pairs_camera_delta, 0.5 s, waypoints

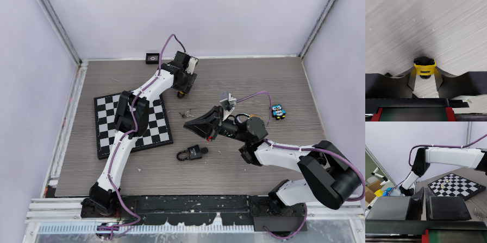R 19 9 787, -95 -30 -11, 13 -67 73, 5. L 3 -152 1154, 25 -1 97, 88 41 -23, 44. Camera 953, -3 -49 -87

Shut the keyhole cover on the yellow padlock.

R: position x=-3 y=-4 z=+0 rotation rx=+0.6 ry=+0.2 rz=+0.6 grip=-1 | L: position x=+9 y=-1 z=+1 rotation rx=+0.5 ry=+2.9 rz=-0.5 grip=+20
